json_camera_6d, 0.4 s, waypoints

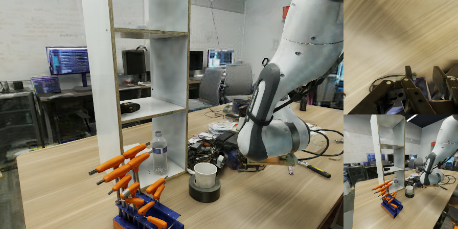R 310 202 805, 7 75 66, -99 -1 12, 37. Camera 543, 0 -96 -29
{"arm": {"position": [0.310, 0.202, 0.805], "rotation": [-0.093, 0.662, -0.744, -0.993, -0.008, 0.117], "gripper": 0.037}}

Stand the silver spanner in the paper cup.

{"arm": {"position": [0.447, 0.193, 0.892], "rotation": [-0.234, 0.577, -0.783, -0.964, -0.032, 0.264], "gripper": 0.037}}
